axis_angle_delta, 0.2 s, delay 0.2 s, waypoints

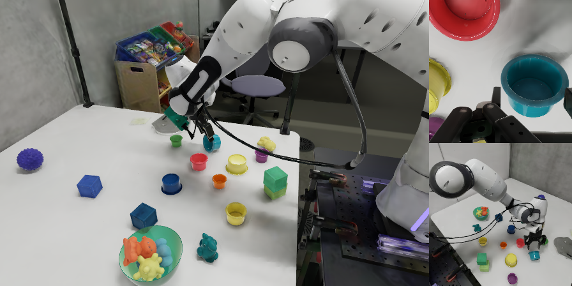R 607 -318 85, -23 -25 -94, 71 -71 2, 66. Camera 349 561 659, 21 -81 -55, -97 -25 0

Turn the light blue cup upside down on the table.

position: -1.7 -3.5 2.5; rotation: 0.73 -0.69 0.01 35.1; gripper: 8.8
